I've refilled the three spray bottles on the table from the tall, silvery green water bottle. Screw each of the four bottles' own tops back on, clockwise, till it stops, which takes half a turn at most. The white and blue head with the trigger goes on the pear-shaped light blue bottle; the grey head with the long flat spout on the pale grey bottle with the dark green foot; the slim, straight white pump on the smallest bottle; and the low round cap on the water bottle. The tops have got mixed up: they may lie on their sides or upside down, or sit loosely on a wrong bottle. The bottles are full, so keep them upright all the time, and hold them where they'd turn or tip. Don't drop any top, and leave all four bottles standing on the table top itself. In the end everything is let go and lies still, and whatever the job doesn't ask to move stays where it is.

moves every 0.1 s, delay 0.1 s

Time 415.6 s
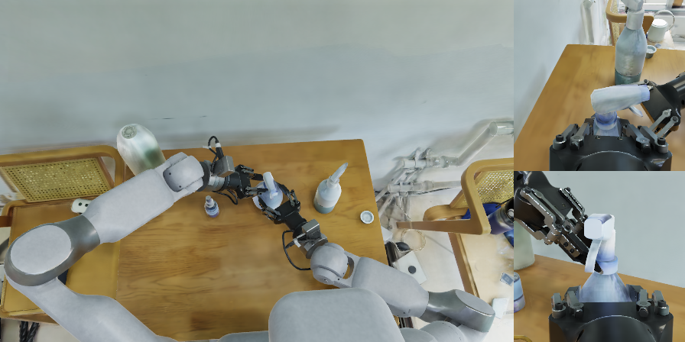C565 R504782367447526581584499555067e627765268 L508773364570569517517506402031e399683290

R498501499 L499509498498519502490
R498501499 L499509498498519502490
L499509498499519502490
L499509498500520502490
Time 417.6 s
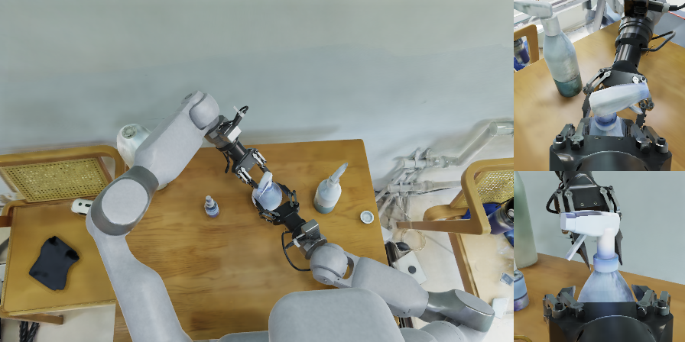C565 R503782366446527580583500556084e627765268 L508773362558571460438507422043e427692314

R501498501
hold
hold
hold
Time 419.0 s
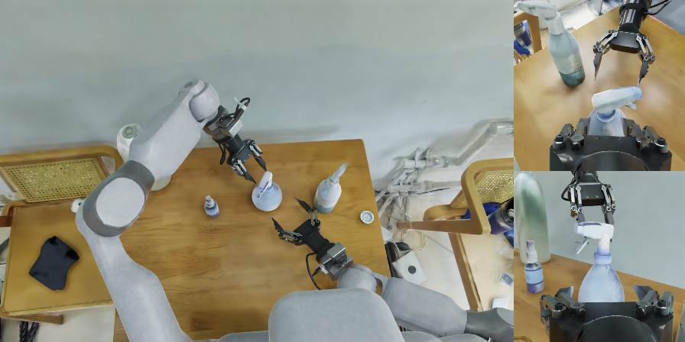C565 R518776348440522577578494563087e644741255 L503766366550581468438507422045e428679311

R541492470514479484500 L496496501503498501500
R546491477513479477500 L495497502502498501500
R548492483511480472500 L496498501502498501500e502488495
R545487491508480468500 L497498501e503487495
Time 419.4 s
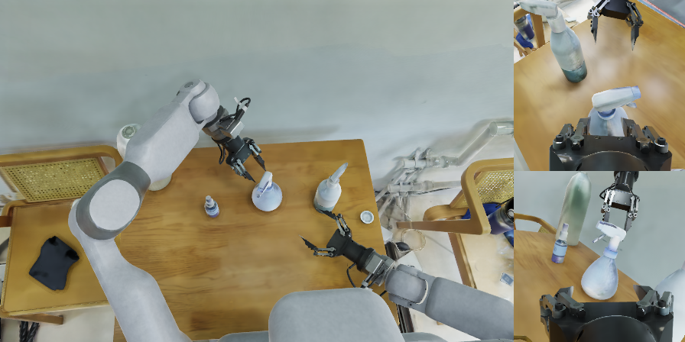C565 R535772336425527560550463579087e651700249 L502764366549583473440509420045e427675309

R545487496506482465500 L496498500502500501500
R542488501504484463500e467422490
R539494501500485461500e466436496 L499499500
R533500502498486461500 L498499501500500501500
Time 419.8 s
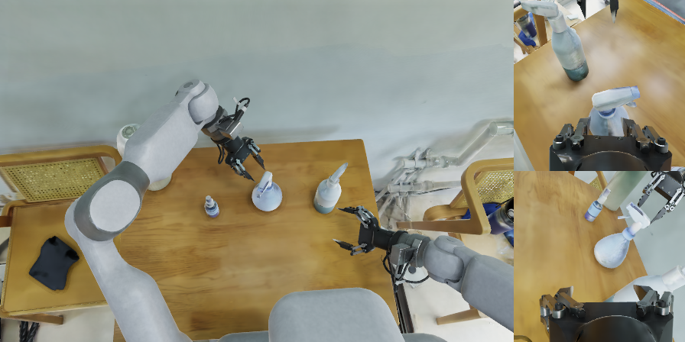C565 R552769334434561543502444583087e641665244 L502763367548584475440511420045e428672307

R530503505497487462500 L497499501
R526508505497487463500 L498499501500501501500
R523510507497487462500 L498499501e508495501
R521514507498488461500 L499499501499501501500e509495502
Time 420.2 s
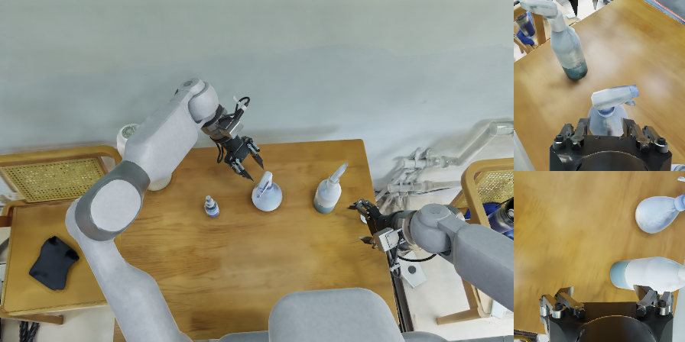C565 R565772335471591531458459581087e627648253 L501763367547584474440510421045e428672308

R519517509500488461500e438469564 L497499502
R517521507501489464500e436482566 L498498502499501502500
R514522507502490468500 L498499501
R512521505502493477500 L499500502
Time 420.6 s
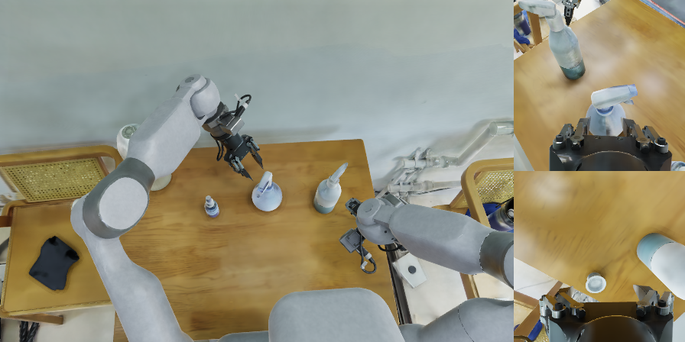C565 R575779341519592533432488572087e602637277 L500762367545585472438507422045e431671308

R509520505501495486500 L499500501
R506514504500498493500
R502507504
R501502503 Le505497500
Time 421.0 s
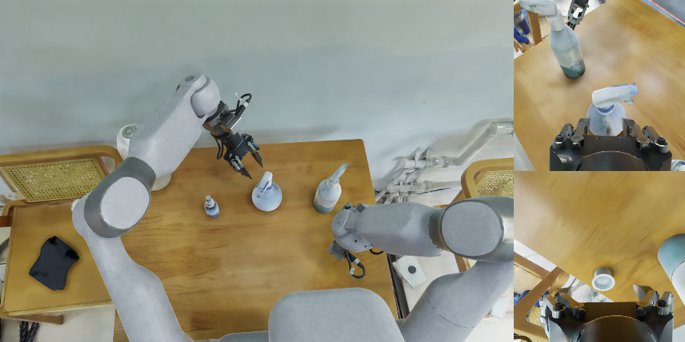C565 R578785342533587536427500568087e587639291 L500762367545585472438507422045e432671309

R501500502 Le505497500
L498500501
hold
hold
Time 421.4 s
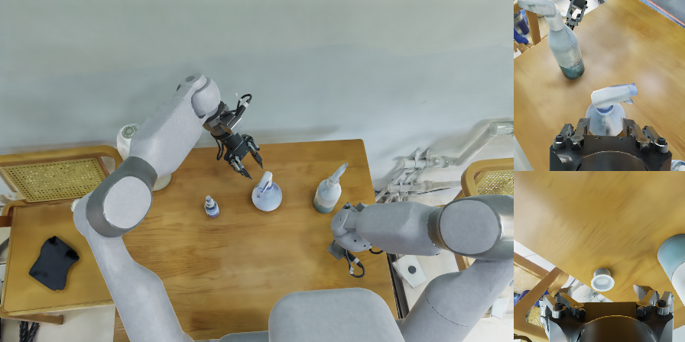C565 R578786342533587536427500568087e587639292 L500762367545585472438507422045e433670309

hold
hold
hold
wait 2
R500500500500500500473
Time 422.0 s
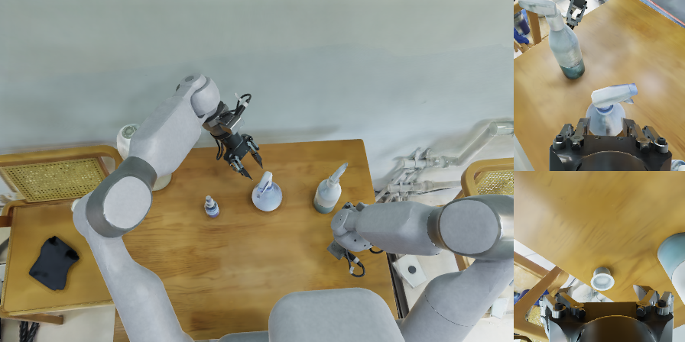C565 R578786343534587537427500568087e587639292 L500762367545585472438507422045e433670309

R500500500500500500473
R500500500500500500481
hold
hold
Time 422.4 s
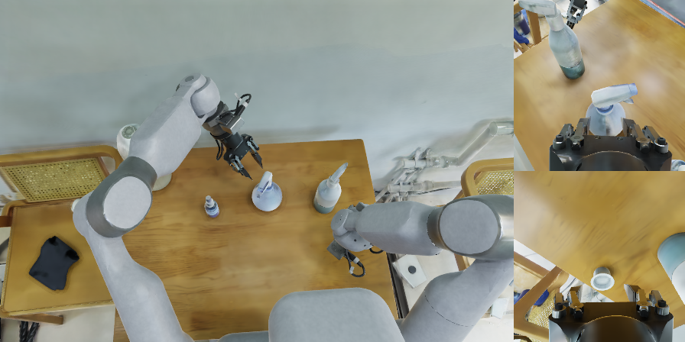C565 R578786343534587537427500568061e587639292 L500762367545585472438507422045e433670309

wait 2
R503508504
R507516508501499500500
R509518507
R508516504
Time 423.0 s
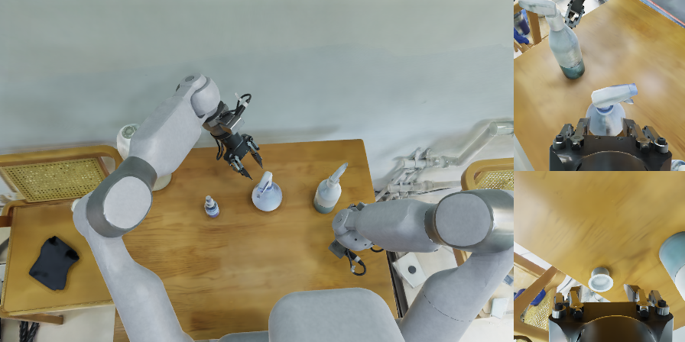C565 R580789345533586538426499567061e587641295 L500762367545585472438507422045e433670309

R504509503
R502503501
hold
hold
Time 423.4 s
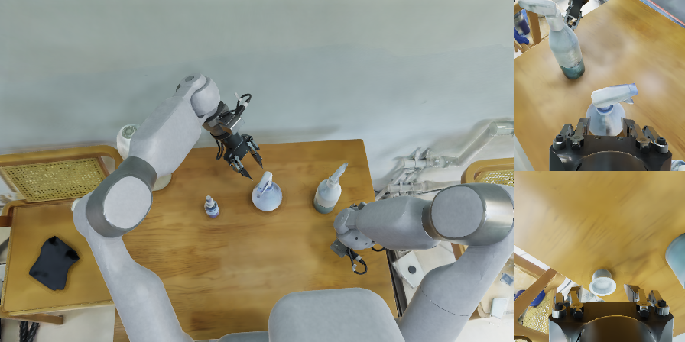C565 R581792346533586538426499567061e587644298 L500762367545585472438507422045e433670309

hold
R500500499500500500460
R500500499500500500460
R500500499500500500460
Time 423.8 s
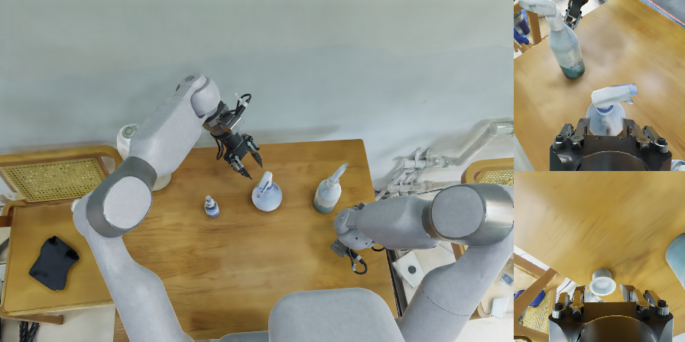C565 R581792346533586538426499567042e587644298 L500762367545585472438507422045e433670309

R500500499500500500466
R500500499500500500466
R500500499500500500466
hold
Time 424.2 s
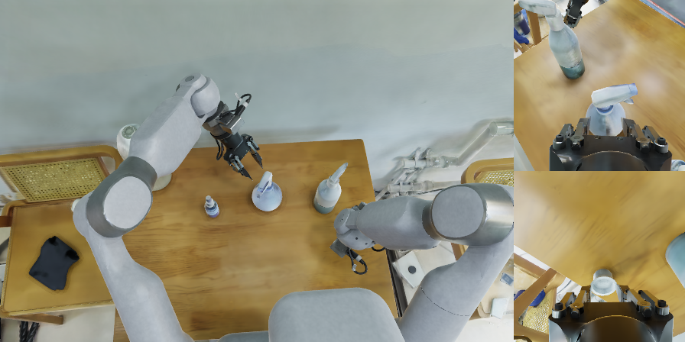C565 R581792346533586538426499567035e587644298 L500762367545585472438507422045e433670309

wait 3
R499495499
R498489499499501501490
R490485495497504507490
R482484492495507512490
R471490487492511521490
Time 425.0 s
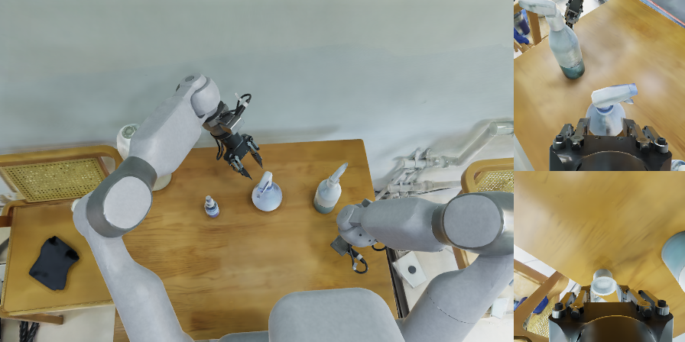C565 R579789343529590532429498570035e592642293 L500762367545585472438507422045e433670309

R462495483489515528490
R458499480487518532490
R455501480487518533490
R456503478486519534490
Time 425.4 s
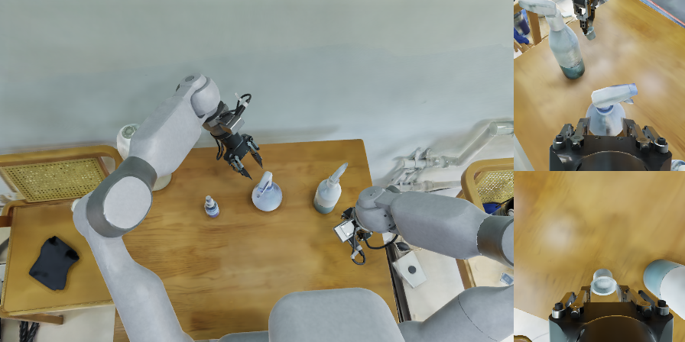C565 R562788333494599511450488586035e613647283 L500762367545585472438507422045e433670309

R456504477485519534490
R459506477486518532490
R460506478486517531490e544558485
R468509481488514525490e533552489
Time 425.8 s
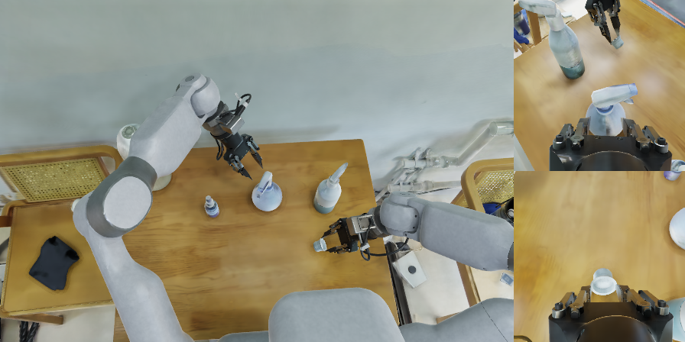C565 R543789322449586497480491598035e632665278 L500762367545585472438507422045e433670309

R476510486491511519490
R487510493496506510490
R496512497498502504490
R498508501
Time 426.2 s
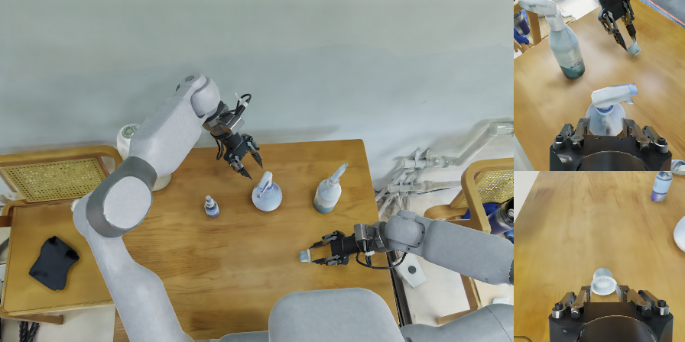C565 R535793316430572496494500600035e641679276 L500762367545585472438507422045e433670309

R500506502
R501502503
R501501502
R502501502
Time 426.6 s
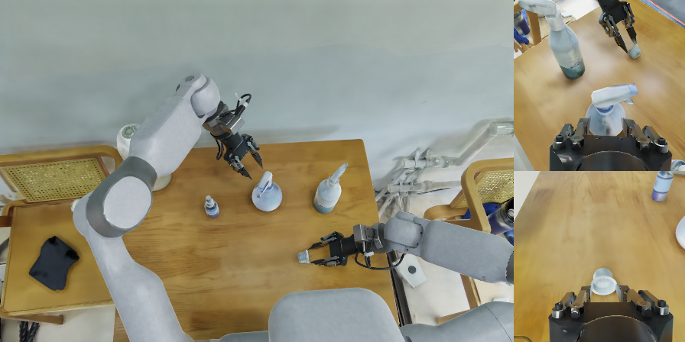C565 R534795316429571496494500600035e641680277 L500762367545585472438507422045e433670309

R501501502
R501501502
R501501501
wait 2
R501500501500501500540 L500500500500501501516
R501500500500500500540 L500500500500501501516
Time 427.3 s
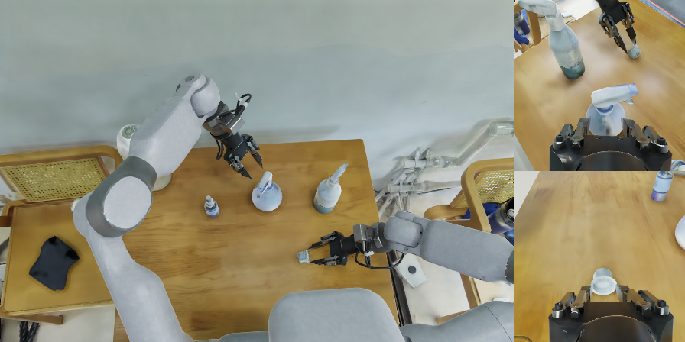C565 R534795316430571496494500600037e640680278 L500762367545585472438507422047e433670309

R500499500500500500540 L500500499500500500510
R499498500500500501529
R501495500500500501515
R504492500500500500507 L498499500
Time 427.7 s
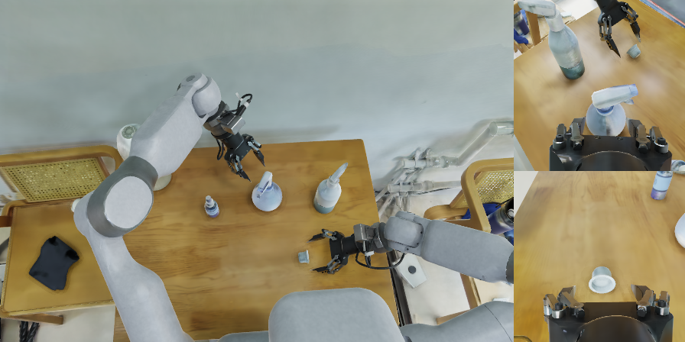C565 R535795317430571496494500600083e641680277 L500762367545585472438507422060e433670308

R503484503501500500500 L494494495500497501500
R500477504502500500500 L490489491500495502500
R484469507504500500500 L481479480501490504500
R470465510505500500500 L474471471502486505500
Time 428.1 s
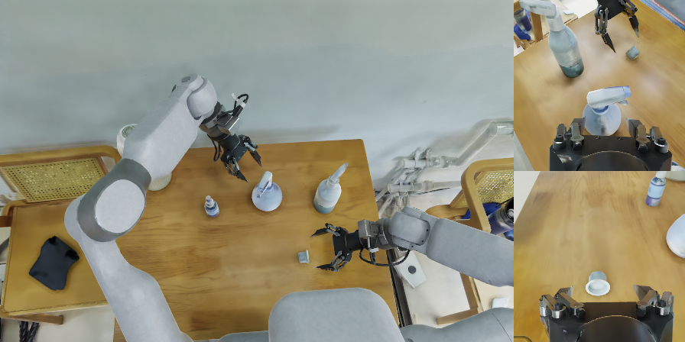C565 R535788319430571498495498600087e642678273 L497758365544586475443506418060e429665303

R457461513507499502500e490488513 L472463461503486504500
R450461515508499503500e487489520 L474462455503486502500
R446464516507498504500 L481464450504487499500
R445465517506497506500 L487467448505489497500e461483428
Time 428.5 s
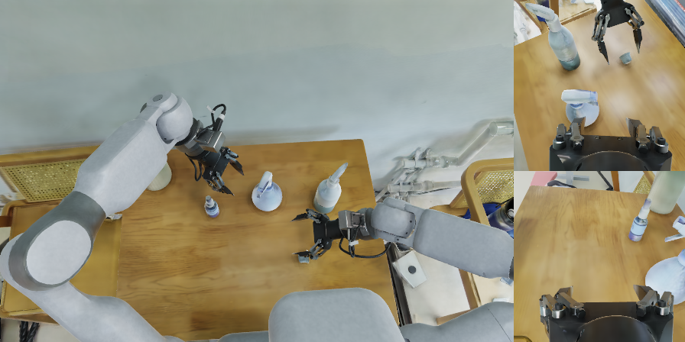C565 R518772326428569506496488599087e637673278 L487744350544589489462507408060e415652281

R445468523506498508500 L498473447505493494500e462497433
R446469528506499509500 L504477450505494492500
R446471531504499510500e475504537 L510485454504496489500
R447471534503499512500e475511537 L515491458504498487500
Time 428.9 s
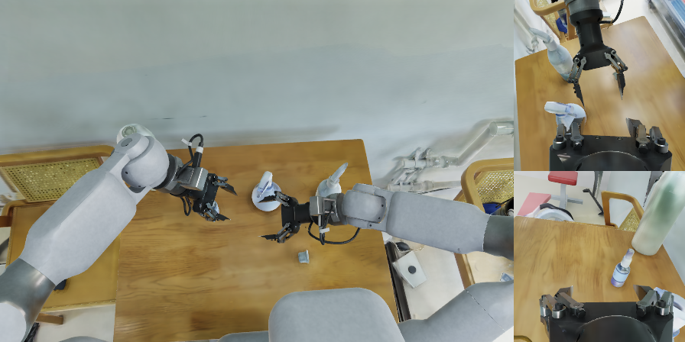C565 R495758335420559509496480598087e625669292 L486733331553585501475517405060e399652255

R448473538502499514500 L520503464502499486500
R449474541502499514500 L524510469500500486500
R450476543500501514500 L527524475497499486500e479535498
R451476544498501515500 L529533481496498486500e483532508
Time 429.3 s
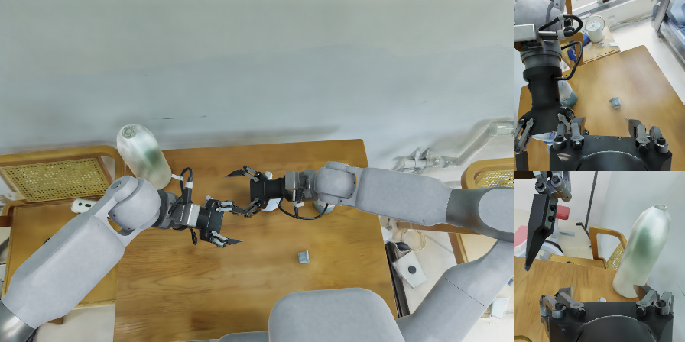C565 R472747349410542509499477597087e613674307 L495734319569572506482525405060e388664245

R453478542497501516500e470532533 L530545485493497488500
R456480542496502516500e471536530 L530553488491496489500
R459482537495502515500 L529561491489496491500
R462483534495502514500 L529564492488495493500
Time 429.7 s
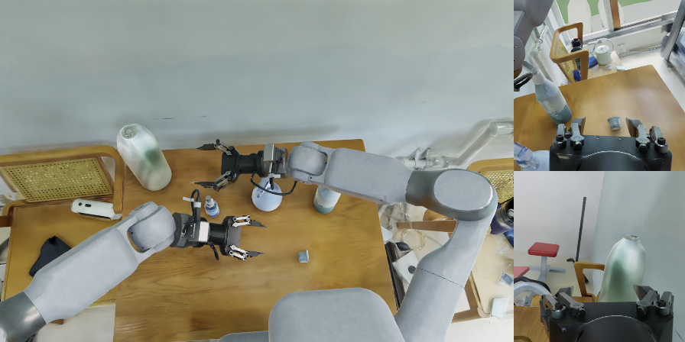C565 R452738365403521508505483598087e600685320 L508752317581558506492521402060e386673254

R466485531494502513500 L527565494489494495500e514521559
R468487529493502512500 L526563495489494495500e515532559
R469488525494502510500 L527557496490495495500
R470489522495502509500 L526553497492496497500
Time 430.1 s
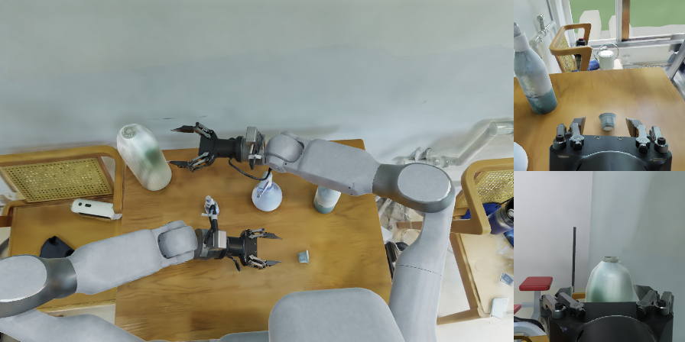C565 R437732376401505510509494599087e587696327 L519776316586551506503507400060e391680276

R475492515497502506500e479522507 L522538498495497498500
R480496510498501504500e484518505 L518525498496498499500
R489497506 L512513499
R494499502 L506506500e502509506
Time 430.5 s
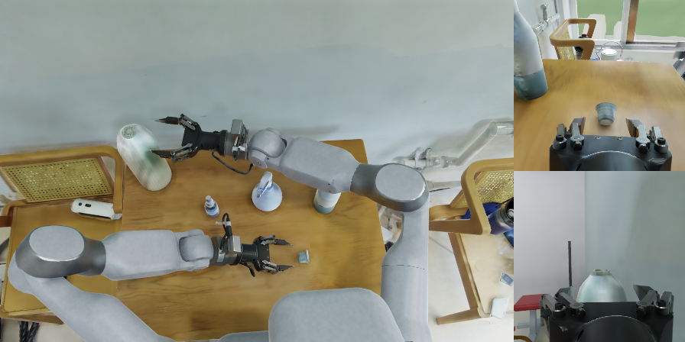C565 R428729381401497511511500599087e578703329 L527790316587550506507500400060e398689291

R498499501 L503501501e499506501
hold
hold
hold
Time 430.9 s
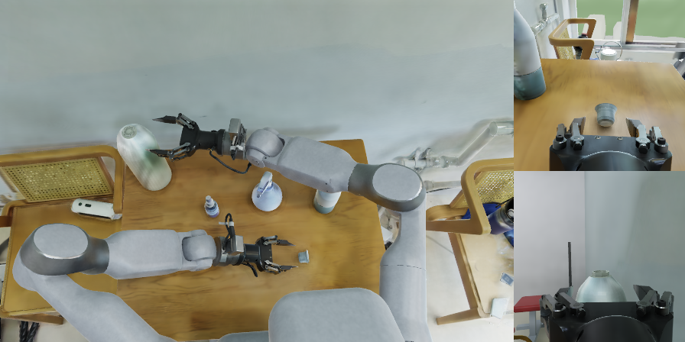C565 R427729382401497511511500599087e576704330 L528791316587549506507500400060e399691293

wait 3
R489499501 L508506500500501500500
R477498502 L517512500
R471502502 L519512499500502501500
R473506504 L517510498
R478510505e479517501 L510506500
